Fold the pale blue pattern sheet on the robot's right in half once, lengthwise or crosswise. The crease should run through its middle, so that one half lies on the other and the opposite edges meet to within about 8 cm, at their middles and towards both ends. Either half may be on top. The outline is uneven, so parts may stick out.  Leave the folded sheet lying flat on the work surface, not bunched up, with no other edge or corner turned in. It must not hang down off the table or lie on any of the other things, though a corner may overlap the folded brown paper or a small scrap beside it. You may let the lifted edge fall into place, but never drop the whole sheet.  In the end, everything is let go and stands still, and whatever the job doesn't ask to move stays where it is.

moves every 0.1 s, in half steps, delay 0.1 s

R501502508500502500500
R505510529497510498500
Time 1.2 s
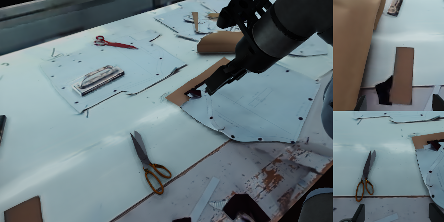C545 R531590359472588537580500560088 L407588267470588538581503558088

R512524563492522497500
R525542605488534493500
R547564649483550492500
R578594691477562490500
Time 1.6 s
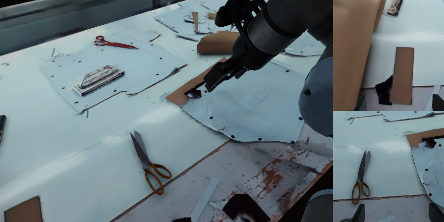C545 R532593366476590537584500554088 L407588267470588538581503558088

R617626726473574492500
R604606683478560493500
R645634695475566496500
R616602642481548498500
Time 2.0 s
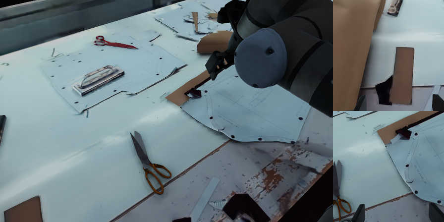C545 R545607392491594532596501526088 L407588267470588538581503558088

R665638660478560499500
R631608618483546499500
R689652635477558500500
R650620600483544499500
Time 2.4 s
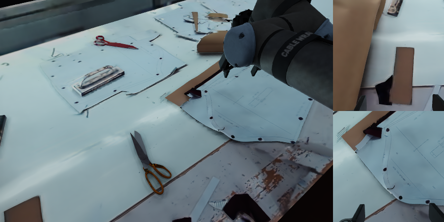C545 R560620407497597526600501507088 L407588267470588538581503558088

R713664611479558501500
R669630579484544501500
R727672579480556503500
R677634555485544503500
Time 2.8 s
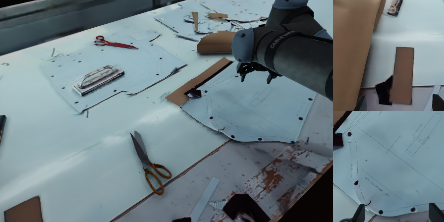C545 R584639421502598517599501483088 L407588267470588538581503558088

R727674546481554505500
R676634530486540505500
R717668516482548507500
R665628506486536505500
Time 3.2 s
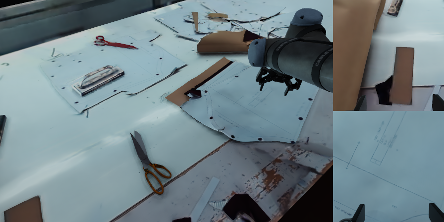C545 R608657426503599510593501464088 L407588267470588538581503558088

R693654492485542506500
R699662477485544506500
R658630478489536504500
R649622471491532505500
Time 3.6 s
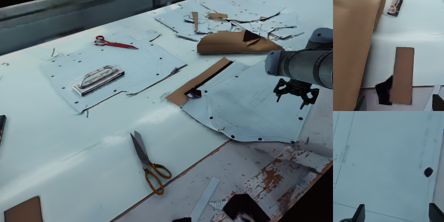C545 R628673426502600504587500450088 L407588267470588538581503558088

R612594475492524504500
R577566481495518504500
R547542488496510502500
R525522494499506502500
